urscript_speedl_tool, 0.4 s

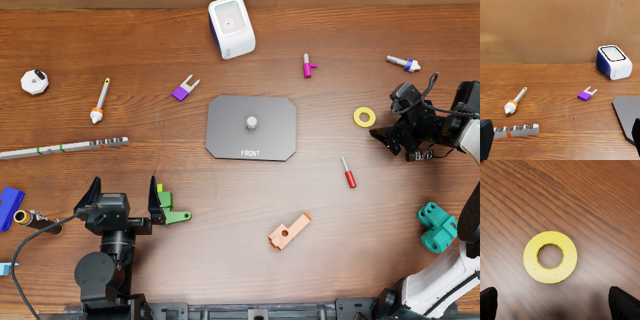R 334 854 374, -52 71 47, 68 1 74, 78. L -209 718 190, -1 9 100, 100 1 1, 98. Camera 896, 0 95 31, 100 0 0

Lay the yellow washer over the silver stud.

speedl(in_tool([0.005, -0.011, 0.021, 0.00, 0.00, 0.01]), a=5) # right
rq_move(53) # right
speedl(in_tool([0.000, 0.000, 0.000, 0.00, 0.00, 0.00]), a=5) # left
rq_move(1) # left
